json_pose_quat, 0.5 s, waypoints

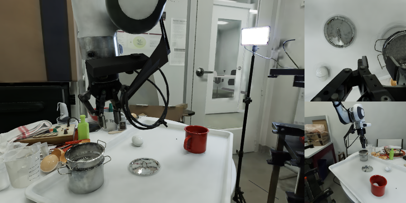R 633 94 172, -1 -15 -99, 50 85 -13, 36. Camera 345 485 323, 38 -90 -20, -92 -39 1
{"arm": {"position": [0.633, 0.094, 0.172], "rotation": [0.013, 0.261, 0.963, -0.073], "gripper": 0.036}}

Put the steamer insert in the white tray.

{"arm": {"position": [0.692, 0.164, 0.157], "rotation": [0.005, 0.330, 0.938, -0.103]}}
